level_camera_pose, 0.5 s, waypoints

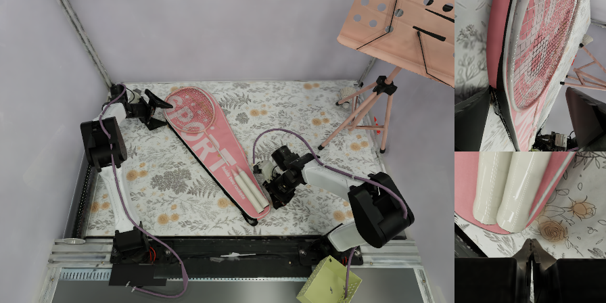R 143 932 330, -41 91 -7, 58 32 75, 0. L -278 909 720, 69 53 49, 41 -84 35, 86. Camera 955, -2 86 51, 100 3 0
R536733333459591493558532575000 L430727430569553549541416535086

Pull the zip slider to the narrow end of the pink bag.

L434728428568554550542416534086
